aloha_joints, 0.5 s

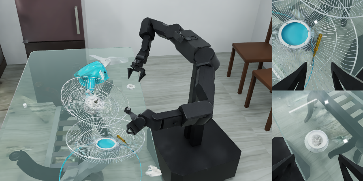R joints -46 77 89 -129 -61 -16 19, 306 -234 60, 53 47 -71, 67 -74 1, 85. L joints 56 -51 -46 60 68 -58 -59, 532 356 127, 33 -48 -81, -84 -54 -1, 45. Camera 907 1487 1201, -28 -78 -56, -94 34 0
[0.985, -0.898, -0.806, 1.044, 1.190, -1.004, -1.029, 0.45, -0.796, 1.343, 1.548, -2.244, -1.063, -0.282, 0.332, 0.85]

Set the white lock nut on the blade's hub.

[0.933, -1.059, -0.762, 1.092, 1.252, -0.993, -1.005, 0.53, -0.796, 1.343, 1.548, -2.244, -1.063, -0.282, 0.332, 0.84]
